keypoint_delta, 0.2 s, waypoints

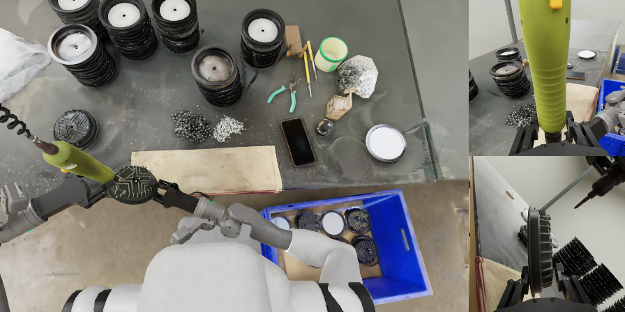R -200 769 111, -92 -13 37, 32 -79 51, 34. L -260 595 112, 83 14 54, 54 0 -84, 37. Camera 856, 5 96 26, 100 -5 0

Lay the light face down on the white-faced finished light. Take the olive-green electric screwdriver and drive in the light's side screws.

R504481511507508509485524474 L504501513492499513510498486
